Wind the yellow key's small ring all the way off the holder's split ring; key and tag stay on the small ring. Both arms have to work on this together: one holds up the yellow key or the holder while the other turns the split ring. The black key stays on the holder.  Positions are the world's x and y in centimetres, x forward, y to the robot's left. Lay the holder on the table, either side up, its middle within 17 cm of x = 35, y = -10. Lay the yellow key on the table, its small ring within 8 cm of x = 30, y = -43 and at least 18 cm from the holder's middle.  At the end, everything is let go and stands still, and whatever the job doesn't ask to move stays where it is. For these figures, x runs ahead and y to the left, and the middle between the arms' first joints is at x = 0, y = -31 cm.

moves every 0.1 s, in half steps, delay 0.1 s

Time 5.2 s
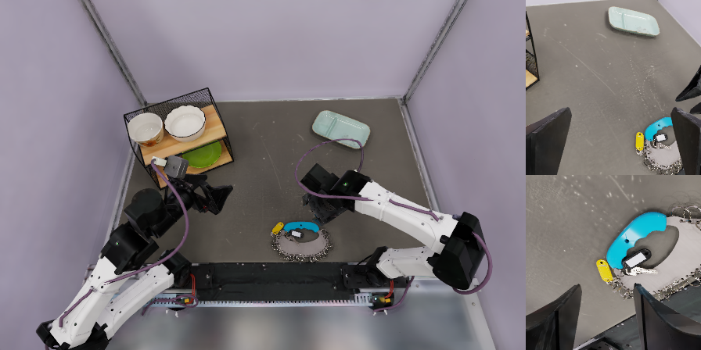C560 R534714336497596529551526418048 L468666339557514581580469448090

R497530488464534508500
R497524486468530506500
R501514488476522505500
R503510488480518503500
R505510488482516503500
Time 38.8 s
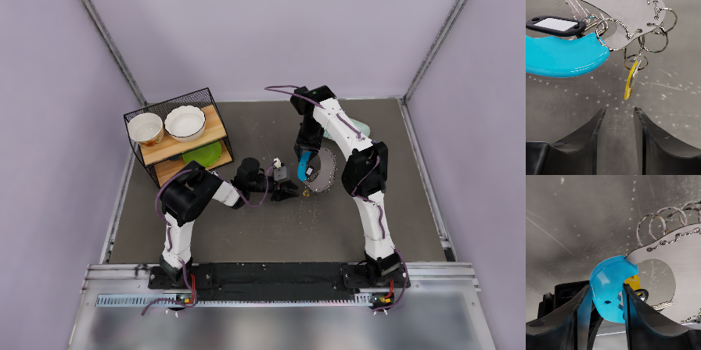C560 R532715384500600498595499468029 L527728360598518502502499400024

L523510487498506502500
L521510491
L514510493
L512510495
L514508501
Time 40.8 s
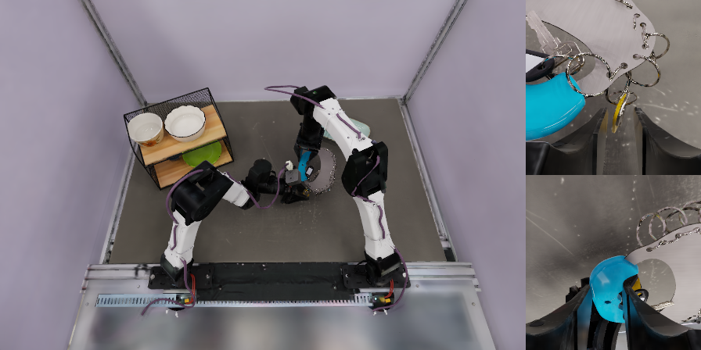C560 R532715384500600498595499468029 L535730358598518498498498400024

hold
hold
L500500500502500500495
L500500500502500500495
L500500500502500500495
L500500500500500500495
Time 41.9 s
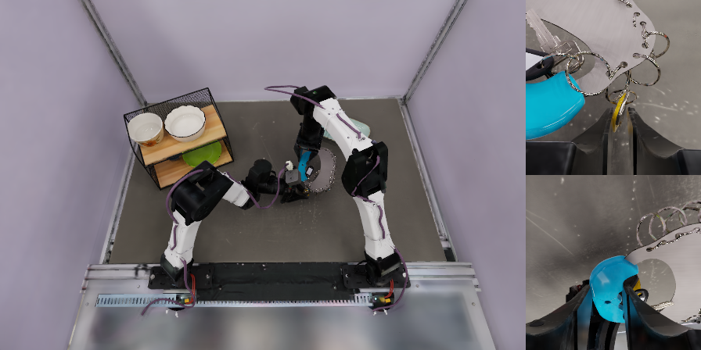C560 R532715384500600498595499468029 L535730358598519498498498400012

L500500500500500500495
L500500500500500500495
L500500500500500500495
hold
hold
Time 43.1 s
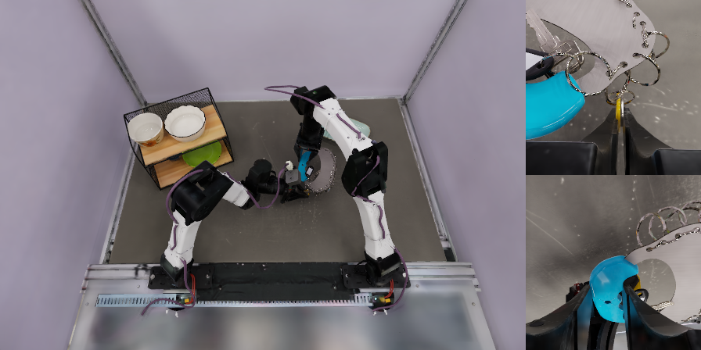C560 R532715384500600498595499468029 L535730358598519498498498400004

R490512499500488500490 L470510500500482508500
R490514501502484500490 L464506498501480510500
R488516503502482500490 L466494500504478508500
R488516501502480498490 L468488502506478508500
R490522501502480498490 L466492500504478508500
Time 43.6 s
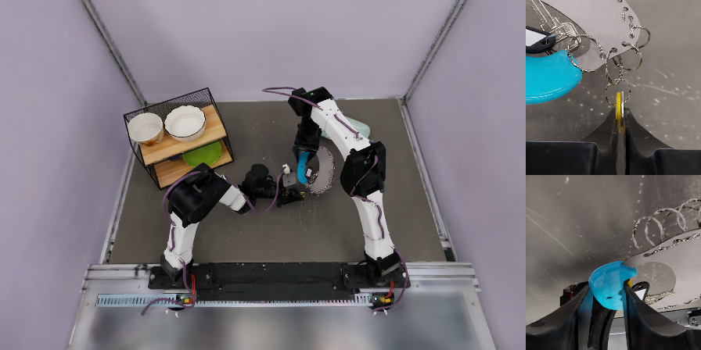C560 R530716384500600498596500472028 L531733357597524506507497400004

R492524502502478498490 L464498498501476510500
R494524504502478498490 L464498496499476510500
R500528500502478496490 L464498496499476512500
R504534500500478494490 L466498494497476512500
R506538500500476494490 L466500492495474512500
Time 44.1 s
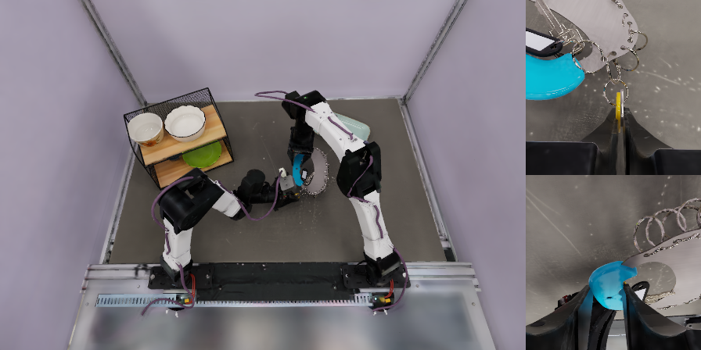C560 R525720383497600497598502481028 L526733356594529519520500402004

R508536504502476492490 L466500490495474512500
R512538505504474492490 L466500490493472512500
R516540507505474490490 L468500490493472512500
R519542511507474488490 L470498490493472512500
R521542517509472488490 L472496490493474512500
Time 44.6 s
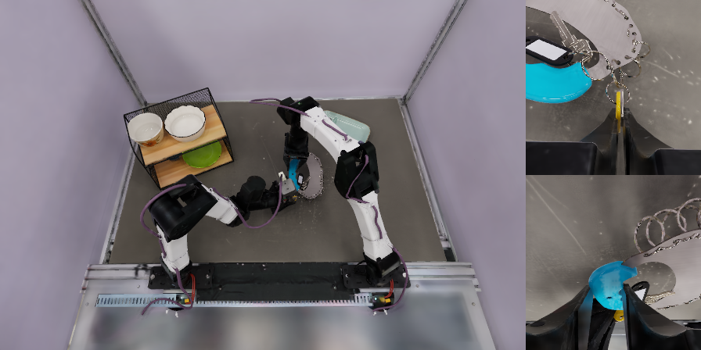C560 R522723380494600495599505488028 L524733353589535529531500405005

R523546517509472486490 L474492493493472512500
R527550520511470485490 L476490491493472510500
R529554524511470485490 L480490491493472510500
R529556526513470485490 L482488495494472508500
R529556528513470485490 L486486497494472508500
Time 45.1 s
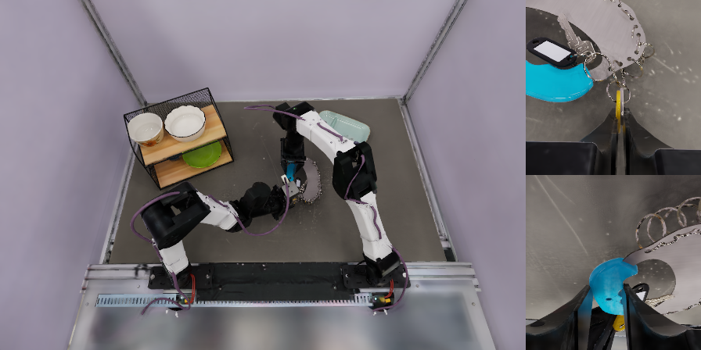C560 R519727378494600492600506496028 L522733350582542539543500410005

R529556528515470485490 L490482501496472508500
R528556530515468485490 L498478504496472506500
R528556530515470485490 L503474510498472506500
R528552532517472487490 L505474512498474504500
R528550532517474487490 L505472512498476502500
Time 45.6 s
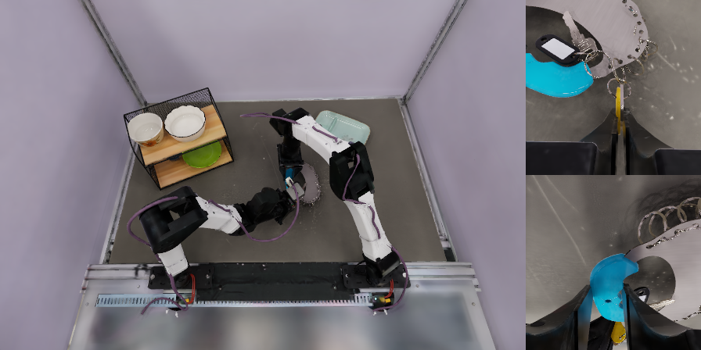C560 R518733376495599491600506505028 L523734348573550547553501415005

R526546533517476487490 L505472514498478500500
R522544537519476489490 L507474514500480498500
R522546535519476487490 L509472517500480498500
R524548533517478487490 L511474515500484496500
R526544535517480487490 L509476515502486496500
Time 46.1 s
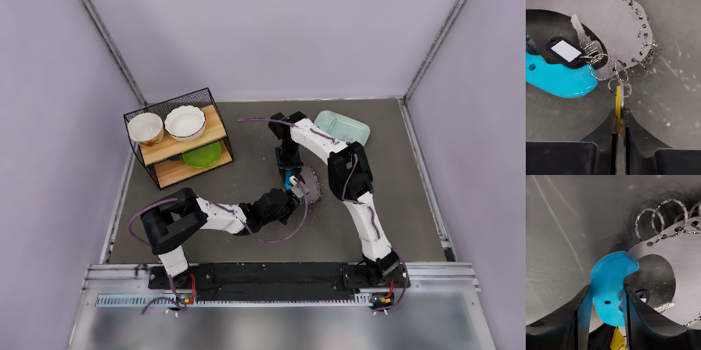C560 R518736375495599491599506512028 L524733348566554552561501421005

R526542535517484487490 L507476516504490494500
R526542537517486489490 L507478516504492494500
R526540535517486489490 L507476514504494492500
R524538535517486489490 L507476514504494492500
R524534535515486489490 L507476514504494494500
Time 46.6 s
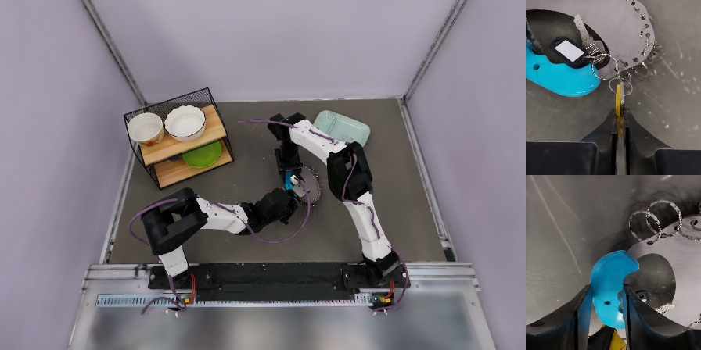C560 R518737375496599491599506514028 L524733349565555553563501422005

R524530535515488489490 L507478512504496494500
R522526533515490489490 L505482510504496494500
R517520525510494493490 L502490504
R515520521508496492490 L502492502
R513518519506496494490 L502492502
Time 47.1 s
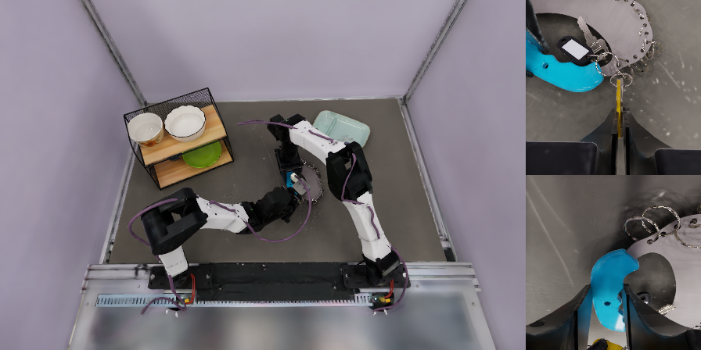C560 R519739378498600495598503518028 L525732350564553555565501424005

R513518519506498494490 L502492500
R513518517506498494490 L502494500
R511518515504498494490 L500494500
R511518515504498496490
R511516513
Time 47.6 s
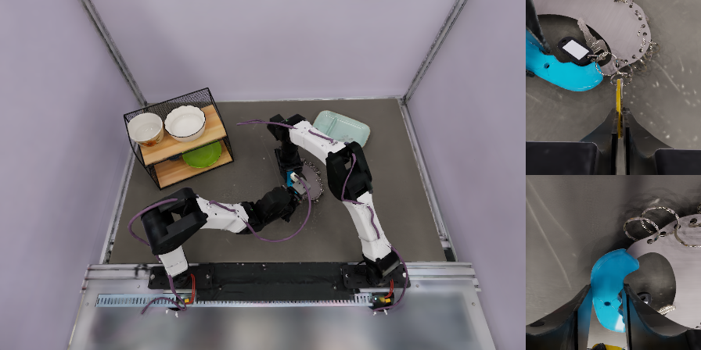C560 R520739378499600496598502519028 L525731351565552556565501424005

R509516513
R509516511
R509516511
R509516511
R509516511 L498504496
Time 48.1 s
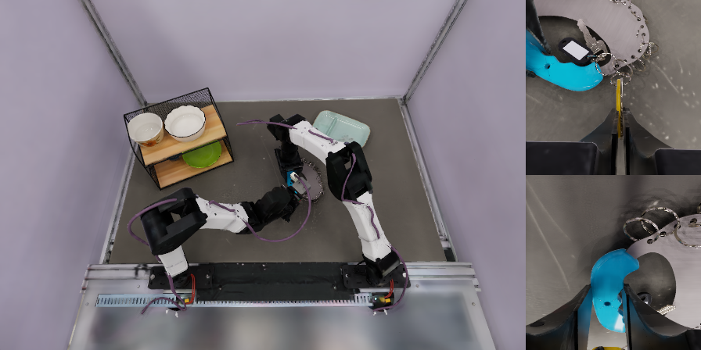C560 R520739379499600497598501520028 L525730351565551556565500424005

R509516511 L498504496
R509516511 L498504498
R510516509 L498504498
R510516509 L498504498
R510516509 L498504498
R510516509
R510516509
R510516509
R510516509500500496514 L500502498500502502490
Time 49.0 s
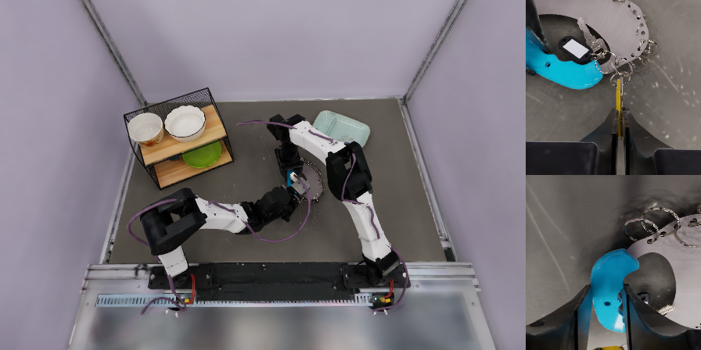C560 R520739379500600497598501520028 L525730351565551556565500424004

R510514509500500496514
R510514509502500496514
L500506498
R500500500500500500500 L500500500500500500497
R500500500500500500500
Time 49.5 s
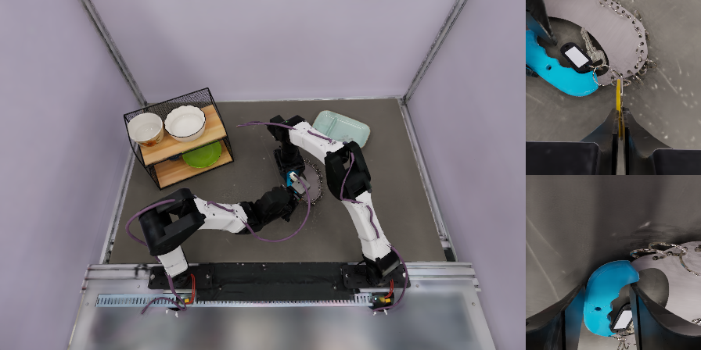C560 R521742381502600499597499524042 L525730351565551556565500424004

hold
hold
hold
hold
hold
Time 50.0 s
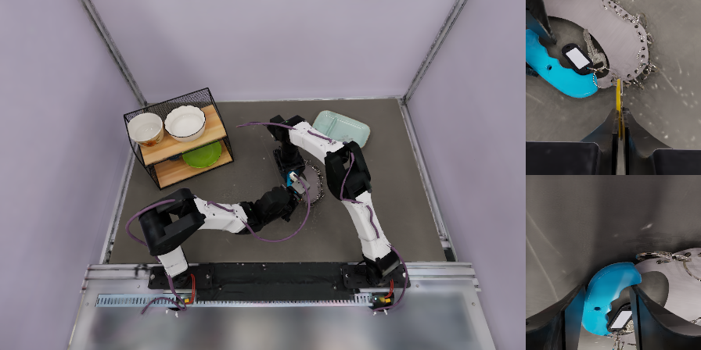C560 R521742381501600499596499527042 L525730351565551556565500424004

R500500498500506500500
R500500498500506500500
R500500498500506498500
R500500498500506498500
R500500498500506500500
R500500498500506500500
R500500498500506498500
R500500498500508498500
R500500498500508498500
R500500498500508498500
R500500498500508498500
R500500498500508498500
R500500498500508498500
R500500498500508498500
R500500498500508498500
R500500498500508498500
R500500498500508498500
R500500498500508500500
R500500498500508498500
R500500498500508498500
R500500498500508498500
R500500498500508498500
R500500498500508498500
R500454498500508498500
R500406498500508498500
R528378496512506503500
R555360485523506511500
R592364467533506514500
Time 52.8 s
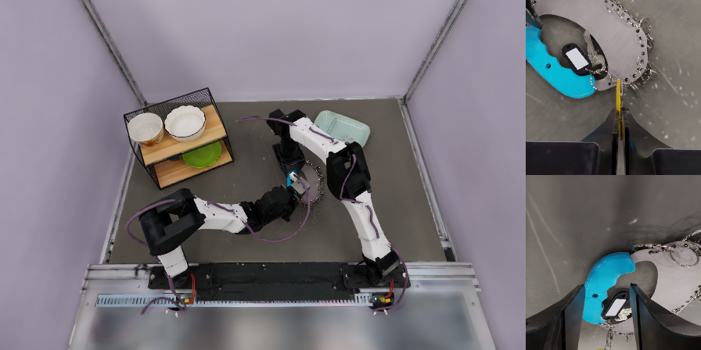C560 R523736383503600503596496527042 L525730351565551556565500424004

R565378484533506518500
R556376503547504525500
R550390507551500527472
R571402486551498527472
R553398479556496529479
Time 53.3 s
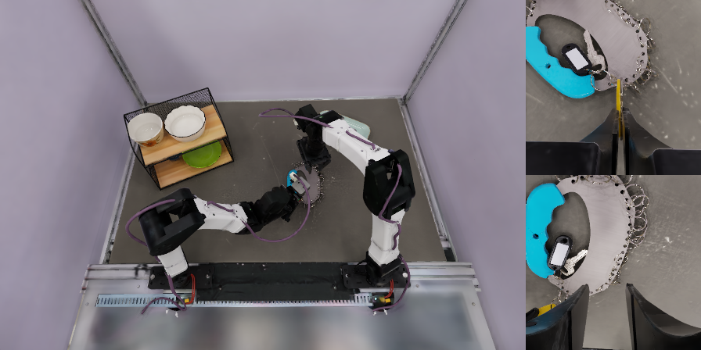C560 R543720377500598520596494526025 L525730351565551556565500424004

R519396481562490533500
R491408473562484535500
R482420469560480535500
R478424467558480535500
R476420465558478537500
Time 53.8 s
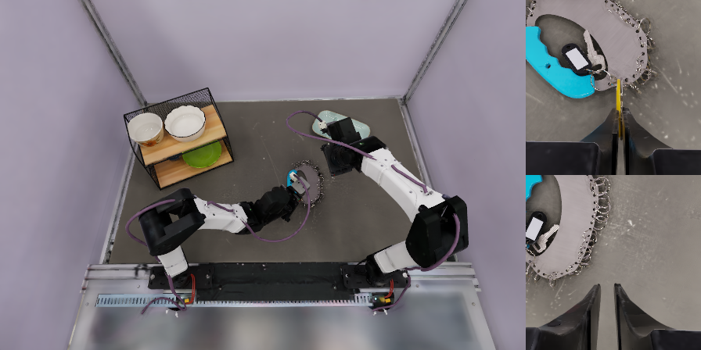C560 R554709369490586549595494530014 L525730351565551556565500424004

R474416467560476539500
R472418462558474539500
R472418458558474539500
R472416456558472537500
R471430472542478532500
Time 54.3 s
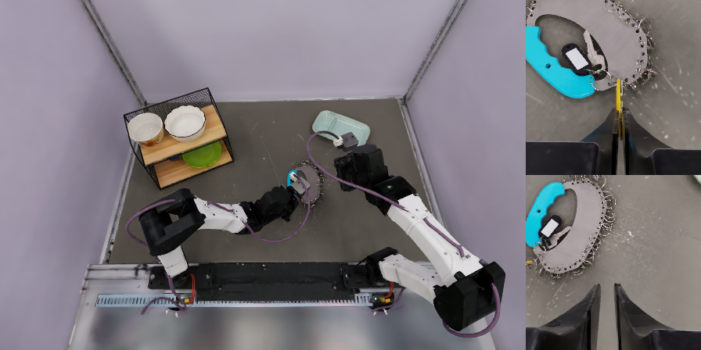C560 R556700360474564572592494538014 L525730351565551556565500424004

R469444488527482525500
R466460500513486521500
R466474500507488518500
R470474496505490518500
R470470496507490518500
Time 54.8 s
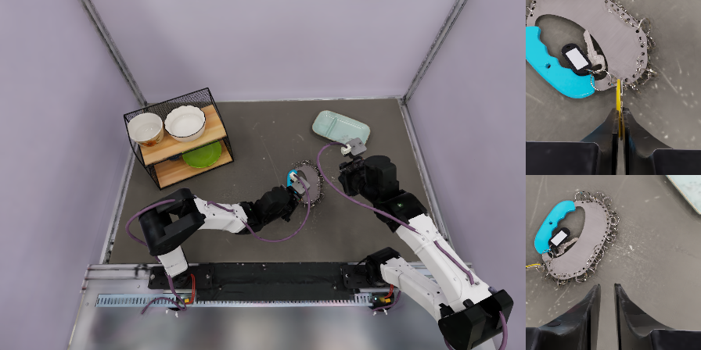C560 R556696358468554578590493542014 L525730351565551556565500424004

R474472495505490518500
R480476495505494514500
R486484495501496510500
R492492498500500506500
R496498500
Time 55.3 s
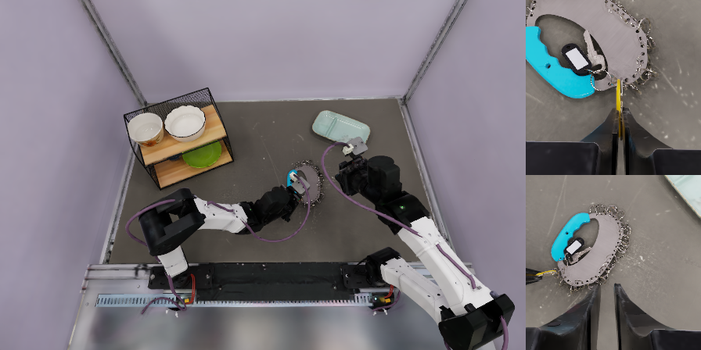C560 R553693358460549578589499546014 L525730351565551556565500424004

hold
hold
hold
L506488504488496495497
L510476507474492491497
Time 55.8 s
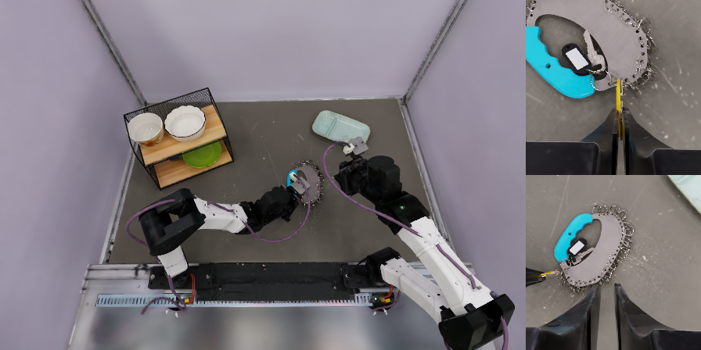C560 R553693358460549578589500545014 L525730351565551556565500424004

L513464511463490486497
R502496502 L515454511457488482497
R502496502 L513452513453486481497
R502496502 L514458509451488481497
R502496500 L514462507449488483497
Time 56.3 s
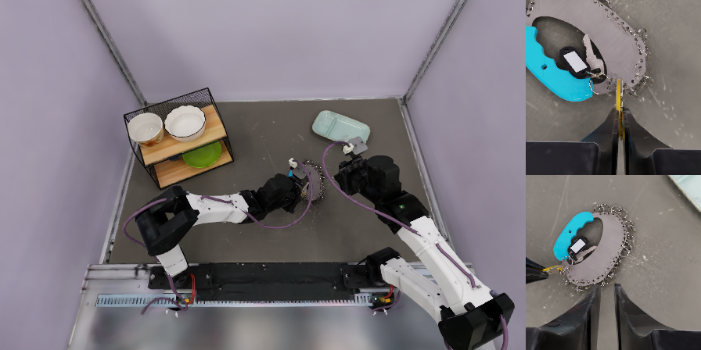C560 R553693358460549578589500545014 L528723353566555551569482430004

L512464507447488483497
L514466507447488483497
L514470507445488483497
L514476507445490485497
L516484509443490487497
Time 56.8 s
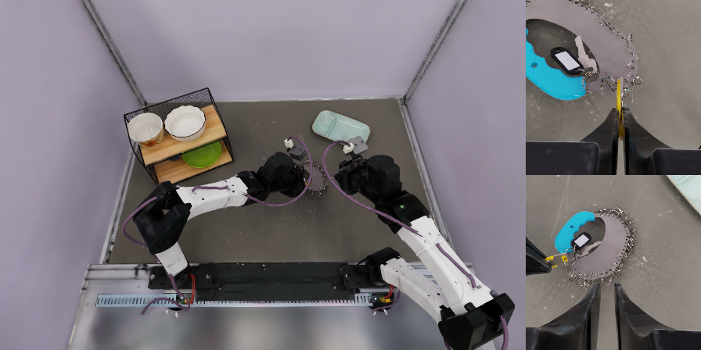C560 R553693358460549578589500545014 L531712357570558542570457443004

R498504500502506500500 L515490513441490487497
R492508502504512500500 L515492513441490487497
R488510503504518502500 L515490515441490487497
R488512507506522502500 L517486515441490487497
R493520510506528504500 L519482517441492485497
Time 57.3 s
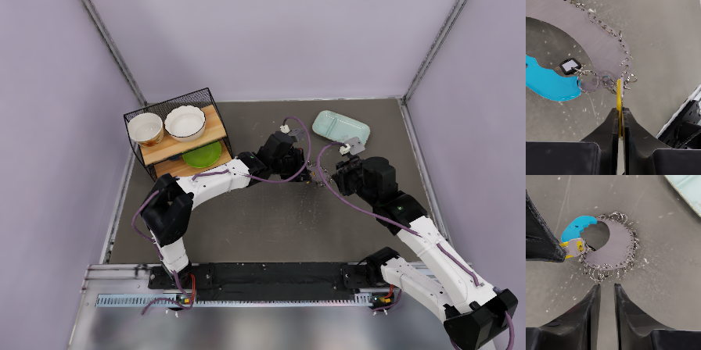C560 R550691358463547580590498543014 L535704363573561530568435466004

R495528512504530502500 L517482519441492485497
R497532512502530502500 L515486521443492487497
R499528512502528502500 L513490521449492489497
R503526510502526502500 L511494519454494491497
R506522506502520502500 L508504506464498494497
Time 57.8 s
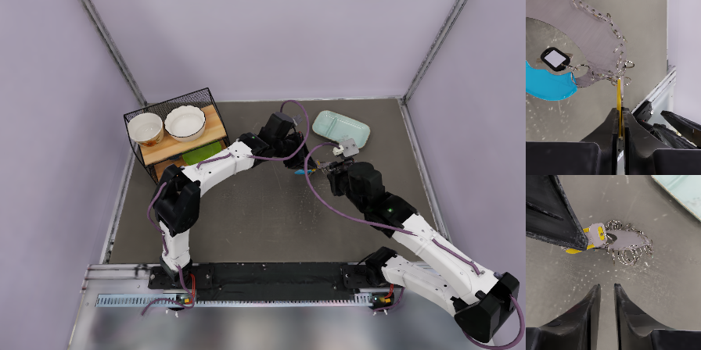C560 R547692359472544585595498532014 L538698369577560522563424486004

R506524504500518502500 L506506506468498494497
R504526504500516502500 L504508506470500494497
R502528502500514500500 L505506510472498494497
R502530502498512500500 L505504514474498495497
R502530500498512500500 L505504512474498495497
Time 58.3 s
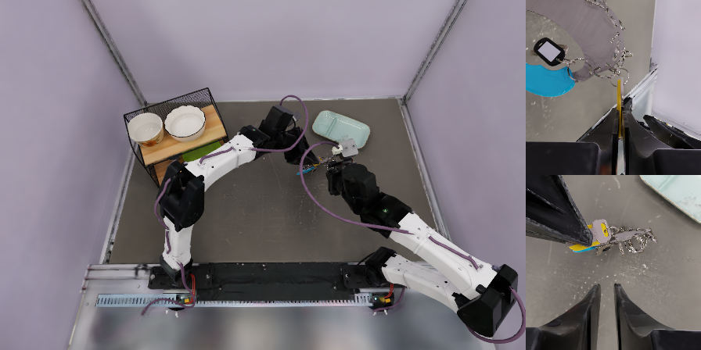C560 R547692360478542588597499525014 L539696371579559516560420497004

R502528500498512500500 L505504512474500495497
R502528500498510500500 L503506510476500497497
R504528500498508498500 L502510506480502497497
R506528500498506498500 L500514500484502499497
R504528498 L500516498486502499497
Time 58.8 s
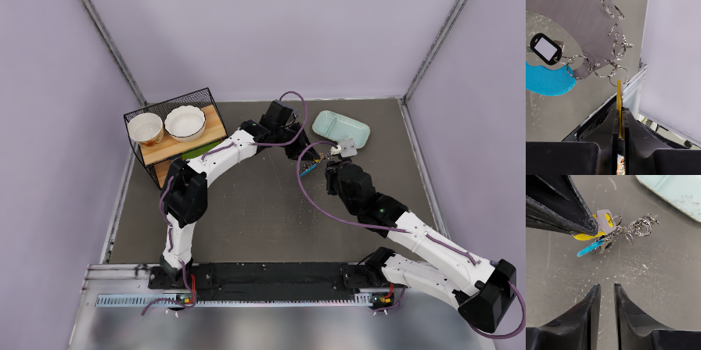C560 R546693360481541589598499521014 L540694374580558514558419504004

R504528496 L500516500488502499497
R504524496 L500514500488502499497
R502512498 L500514500490502499497
L498510502494502500497
L498506500
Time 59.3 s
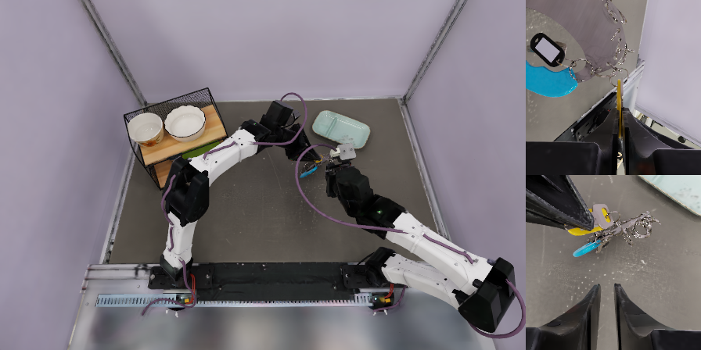C560 R547696360483542589598498520014 L540695373581558510558419508004

hold
hold
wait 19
L500494508500498502497
L499488512
L499480520500496500497
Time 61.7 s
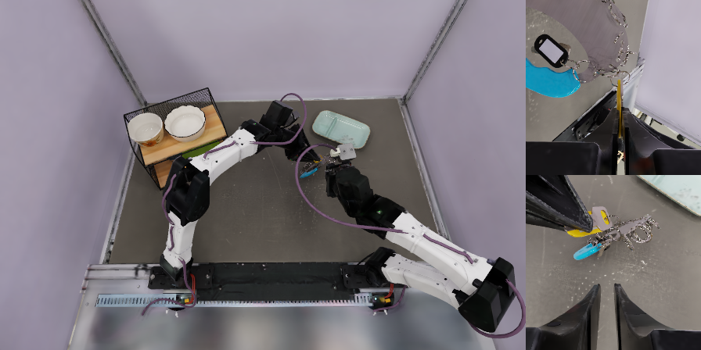C560 R547696360483542589598498519014 L540695374581558510558419508004

L497478524
L492480528498494502497
L488478531496494502497
L484476531496494502497
L478474531496494502497
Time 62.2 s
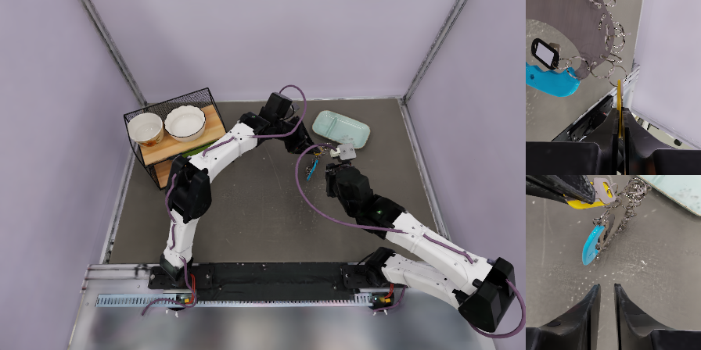C560 R547696360483542589598498519014 L540690379580558513558419509004

L470476530496494500497
L466476530496494500497
L460480528
L459480526498496498497
L457484524
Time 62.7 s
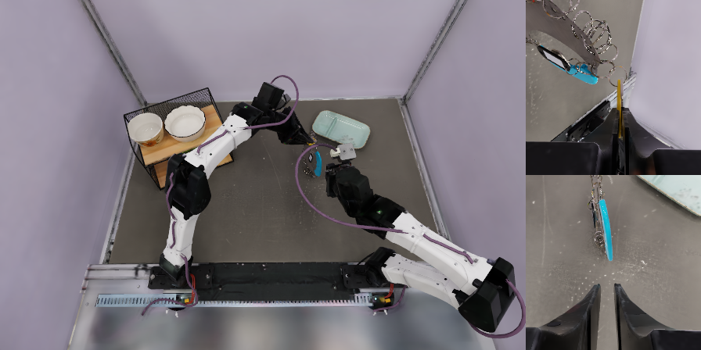C560 R547696360483542589598498519014 L534687385579560517558420513004

L455486518498498498497
L453486511498500496497
L453484509498500494497
L452484503498500494497
L448484501498500494497
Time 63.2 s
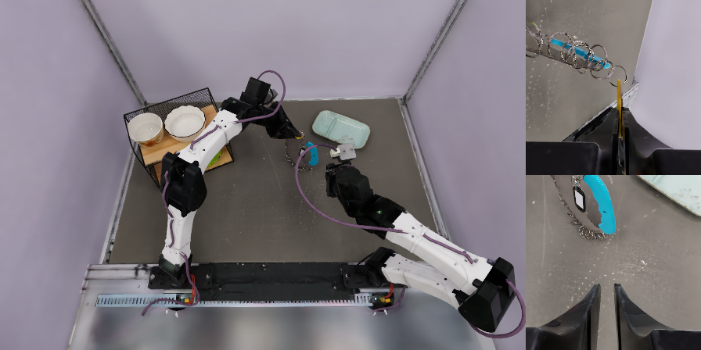C560 R547696360483542589598498519014 L525689392576561520559421516004

L448476497500500492497
L448468497503500490497
L450464495505500490497
L456464496507502490497
L460464496507502490497
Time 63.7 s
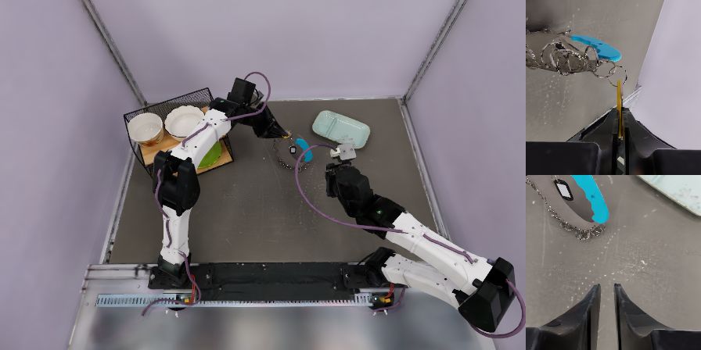C560 R547696360483542589598498519014 L515692395575563522559422521004

L466464496507502490497
L474462493507502490497
L479460489507504490497
L483460487507504490497
L483460489507504490497
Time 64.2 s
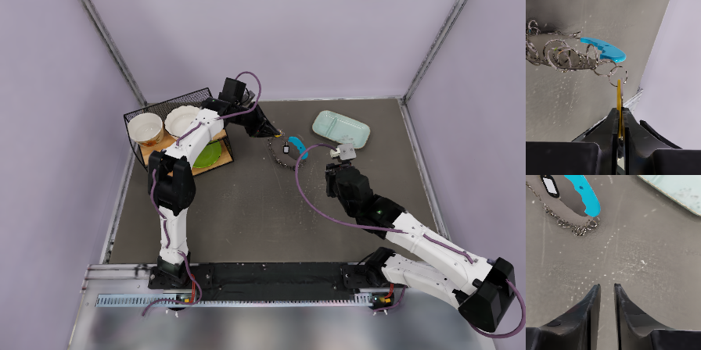C560 R547696360483542589598498519014 L509693397574563523559422522004

L485462487507504490497
L485462489505504490497
L485464487505504490497
L485462487505502490497
L489464485505502490497
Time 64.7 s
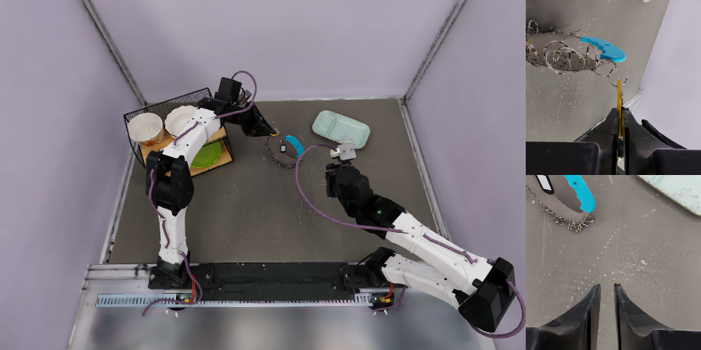C560 R547696360483542589598498519014 L506693398574563524558422522004

L493462484505504490497
L499460486507504490497
L501460486507504490497
L501460486507504490497
L501460486507504490497
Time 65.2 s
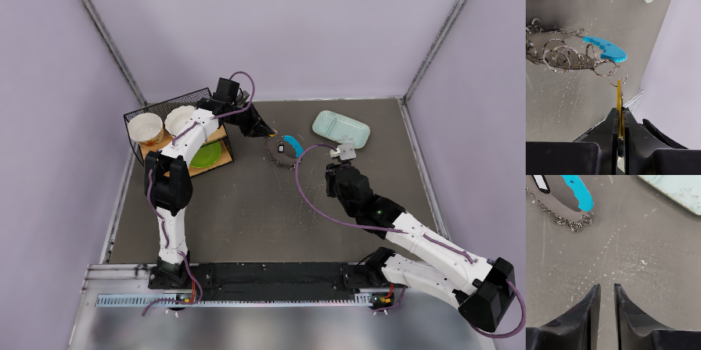C560 R547696360483542589598498519014 L505693398574563524558422523004

L501462488507504490497
L500472494504504492497
L500486498
hold
L502506500
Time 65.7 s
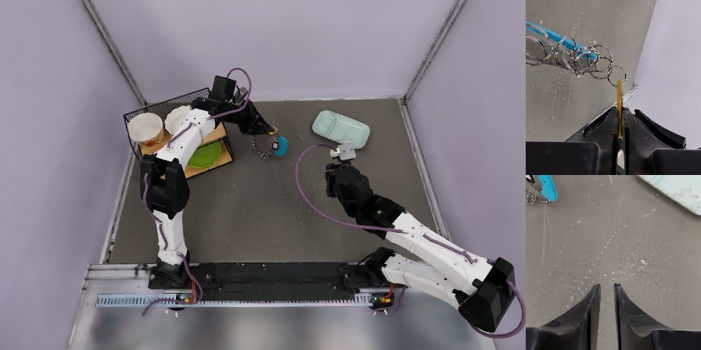C560 R547696360483542589598498519014 L504688396577559525555419520004

L502506500
L502506502
L502506502
L502506502
L502506502
